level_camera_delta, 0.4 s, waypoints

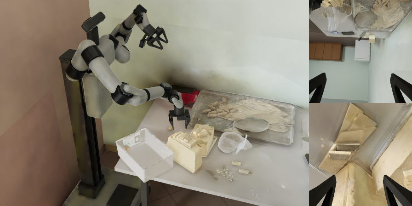R 135 1198 1518, 4 99 -11, 100 -4 5, 66. L 51 839 1795, 72 63 -28, 33 3 94, 89. Camera 1317, 0 56 83, 100 0 0

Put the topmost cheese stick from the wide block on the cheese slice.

R540469488491468500501
